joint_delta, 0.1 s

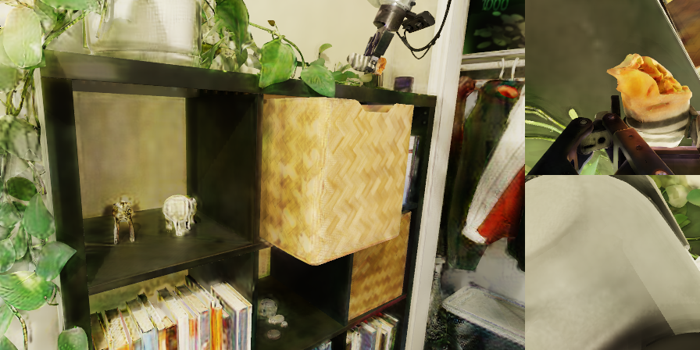R joints -3 12 -17 -73 20 98 -72, 658 -137 59, 28 19 -94, -77 63 -10, 53. Camera 81 686 -79, 77 -61 -19, -61 -79 3

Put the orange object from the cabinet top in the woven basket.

R555383521349400575637460
